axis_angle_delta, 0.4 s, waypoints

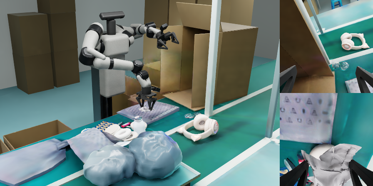R 395 -63 108, 1 1 -100, 99 16 1, 61. L 280 261 415, 93 -3 -37, -14 -95 -28, 89. Camera 1647 -1211 818, -71 62 -34, 66 75 0

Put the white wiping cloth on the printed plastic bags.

right position: -1.5 2.7 -1.1; rotation: -0.01 0.88 -0.48 0.6; gripper: 5.9
